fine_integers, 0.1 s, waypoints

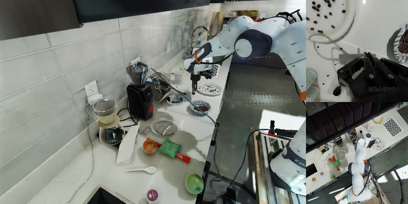R 526 -455 49, 0 -1 -100, -31 95 -1, 8. Camera 348 574 640, 39 -74 -55, -90 -44 -3
52578,-45483,4861,4991,-30962,100,772

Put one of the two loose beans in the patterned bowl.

48129,-38759,6861,1875,-31367,-68,28
